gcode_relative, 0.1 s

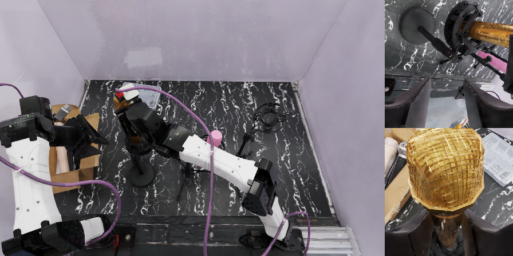R 330 217 289, 69 65 -31, 67 -74 -8, 34. L 236 292 271, 44 -35 -83, 48 -69 54, 43. Camera -82 4 899, 53 0 -85, 1 -100 1

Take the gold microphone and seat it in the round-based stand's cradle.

T1 G91 G1 X0.3 Y-0.4 Z0.1 A0.0 B0.0 C0.0 S0.0
T2 G91 G1 X0.0 Y0.0 Z0.0 A0.0 B0.0 C0.0 S42.0
